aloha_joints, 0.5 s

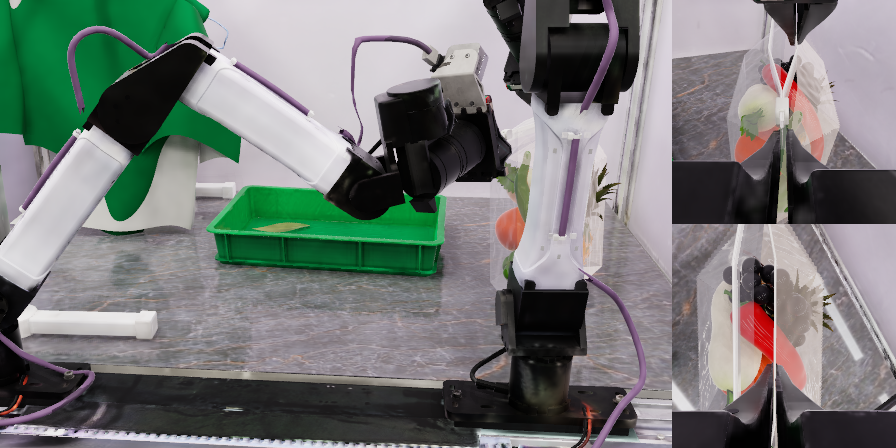R joints 4 84 91 -64 33 24, 335 -354 268, 51 -49 -71, -53 -83 19, 2. L joints -80 129 94 48 -49 -1, 226 -275 244, 85 -51 14, -53 -83 18, 2. Camera -733 -149 489, 93 8 -35, 9 -100 0
[-1.403, 2.259, 1.633, 0.842, -0.850, -0.011, 0.02, 0.077, 1.470, 1.585, -1.110, 0.570, 0.421, 0.02]

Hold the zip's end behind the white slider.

[-1.403, 2.260, 1.635, 0.848, -0.850, -0.011, 0.00, 0.076, 1.474, 1.593, -1.120, 0.563, 0.425, 0.12]
